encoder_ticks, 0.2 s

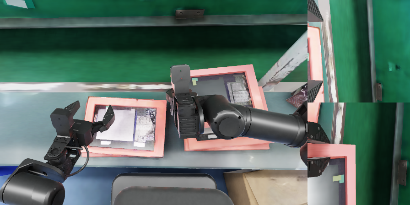R joints -54 -40 73 -127 -114 17 -86, 425 -46 116, 57 7 -82, 11 -99 -1, 28. L joints 30 15 20 -161 32 70 5, 379 238 132, 82 -12 -56, -14 -99 1, 108. Camera 149 1 852, 30 5 -95, 2 -100 -4
1435,1588,2879,607,752,2240,1067,28,2384,2213,2273,220,2414,2845,2101,108

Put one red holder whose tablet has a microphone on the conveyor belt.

1387,1630,2891,693,738,2247,1094,17,2384,2213,2273,220,2414,2845,2101,108
